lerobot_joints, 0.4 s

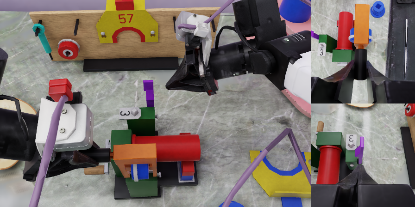R joints 20 97 79 -29 -61 -47, 338 -35 221, 1 93 -36, 100 1 7, 0. L joints -34 63 75 -59 40 40, 162 89 293, 8 -83 -56, -100 -5 -8, 20. Camera 5 -10 706, 51 1 -86, 1 -100 -1
{"right_j1.pos": 20.2, "right_j2.pos": 97.4, "right_j3.pos": 79.1, "right_j4.pos": -29.0, "right_j5.pos": -60.7, "right_j6.pos": -47.3, "right_grip.pos": 0, "left_j1.pos": -33.9, "left_j2.pos": 62.6, "left_j3.pos": 75.0, "left_j4.pos": -59.5, "left_j5.pos": 39.8, "left_j6.pos": 39.5, "left_grip.pos": 23}

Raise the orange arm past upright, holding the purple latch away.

{"right_j1.pos": 18.8, "right_j2.pos": 97.6, "right_j3.pos": 79.3, "right_j4.pos": -33.3, "right_j5.pos": -64.9, "right_j6.pos": -48.8, "right_grip.pos": 0, "left_j1.pos": -37.0, "left_j2.pos": 60.3, "left_j3.pos": 73.2, "left_j4.pos": -58.5, "left_j5.pos": 36.6, "left_j6.pos": 37.4, "left_grip.pos": 10}
